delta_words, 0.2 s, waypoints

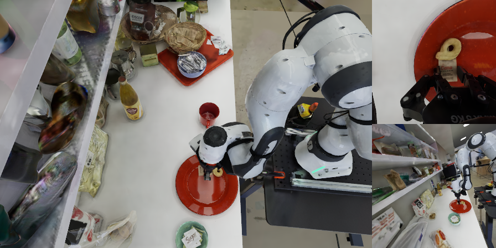R 87 994 284, -1 100 0, -7 0 -100, 43. Camera 1008, 0 89 45, 100 0 0

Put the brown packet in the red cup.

R left 3 up 10 near 1 tipaway 0 close 14
